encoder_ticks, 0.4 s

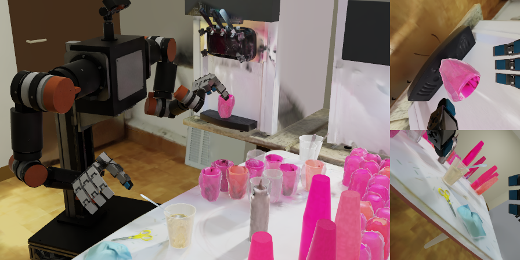R joints 86 -86 29 69 -97 -130 -31, 278 -477 138, 78 0 -62, 1 100 2, 141, tips -102 -34 150, -162 -199 128, -134 -218 125, -105 -237 123. L joints -89 -113 140 -101 -26 -131 113, 336 516 219, 43 38 -82, -68 74 -1, 112, tips -103 45 145, -139 177 140, -109 193 139, -77 203 138. Camera 981 -1682 862, -32 88 -34, 94 34 0
3030,1069,2379,2835,941,567,1690,141,-102,-34,150,-162,-199,128,-134,-218,125,-105,-237,123,1031,766,3642,902,1755,558,3339,112,-103,45,145,-139,177,140,-109,193,139,-77,203,138

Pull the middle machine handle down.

3030,1069,2379,2835,941,567,1690,141,-102,-34,150,-163,-199,128,-135,-219,125,-105,-237,123,1033,779,3684,881,1782,557,3385,117,-103,45,145,-139,177,140,-109,192,140,-77,203,138
